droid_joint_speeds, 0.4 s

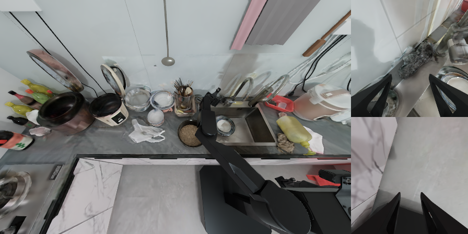R joints 0 24 -25 -1 -47 7 4, 150 -528 -520, 12 -32 -94, -94 -34 -1, 43. L joints 85 -35 -98 44 82 -35 -23, 799 236 70, 58 -53 -62, -72 -69 -8, 82. Torso joints 140. Base. Camera 219 569 756, 50 1 -87, 0 -100 -1

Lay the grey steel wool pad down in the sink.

[0.03, 0.00, 0.00, -0.07, 0.00, -0.05, 0.04, 0.56, -0.04, 0.03, 0.00, -0.02, -0.02, -0.01, 0.00, 0.17, 0.000, 0.000, 0.000, 0.000]
